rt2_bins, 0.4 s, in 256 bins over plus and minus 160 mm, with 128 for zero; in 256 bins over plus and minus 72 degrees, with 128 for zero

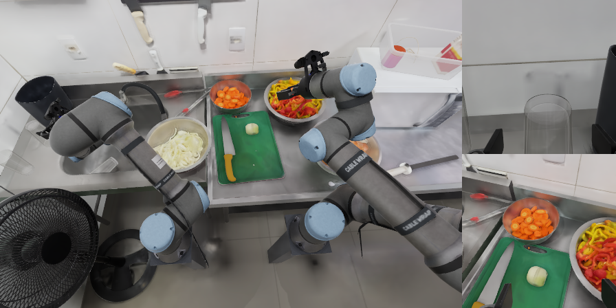R 430 -200 389, 64 29 -71, 40 -92 -1, 88. L 532 893 147, 3 98 -22, 100 -3 1, 88. Camera -169 39 978, 51 -2 -86, -6 -100 -1

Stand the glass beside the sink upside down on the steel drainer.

0 135 216 108 144 104 168 0 56 158 169 86 129 129 0
